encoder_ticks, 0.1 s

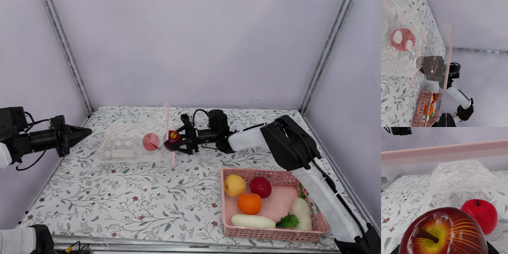R joints 37 148 101 37 -57 -4, 405 85 104, -8 99 -10, 99 7 -8, 72. L joints 19 64 40 -12 65 -58, 303 341 239, 61 -75 -25, 18 -18 97, 0. Camera -181 6 668, 76 2 -64, 2 -100 -1
2471,3731,3192,2464,1397,2001,72,2263,2782,2502,1912,2783,1383,0

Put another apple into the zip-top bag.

2483,3752,3219,2510,1414,2009,66,2263,2782,2502,1912,2783,1383,0
